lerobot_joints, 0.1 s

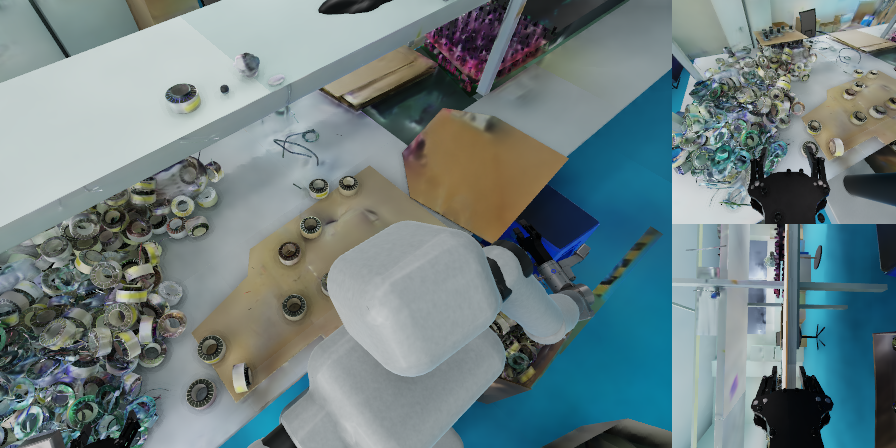R joints -30 29 63 -28 74 47 73, 88 -705 -1, 94 -33 0, 0 0 -100, 39. L joints 62 30 -80 -128 -42 39 -61, 260 444 256, 77 -31 -55, -37 -93 0, 70. Camera -50 166 1032, 42 -34 -84, -63 -78 0
{"right_j1.pos": -30.2, "right_j2.pos": 29.2, "right_j3.pos": 63.2, "right_j4.pos": -27.8, "right_j5.pos": 73.6, "right_j6.pos": 47.5, "right_j7.pos": 73.4, "right_grip.pos": 56, "left_j1.pos": 62.1, "left_j2.pos": 29.5, "left_j3.pos": -80.3, "left_j4.pos": -127.9, "left_j5.pos": -41.8, "left_j6.pos": 38.7, "left_j7.pos": -60.8, "left_grip.pos": 100}

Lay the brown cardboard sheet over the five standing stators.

{"right_j1.pos": -29.2, "right_j2.pos": 29.7, "right_j3.pos": 63.3, "right_j4.pos": -27.7, "right_j5.pos": 73.8, "right_j6.pos": 47.4, "right_j7.pos": 72.2, "right_grip.pos": 57, "left_j1.pos": 62.1, "left_j2.pos": 29.5, "left_j3.pos": -80.3, "left_j4.pos": -127.9, "left_j5.pos": -41.8, "left_j6.pos": 38.7, "left_j7.pos": -60.8, "left_grip.pos": 100}
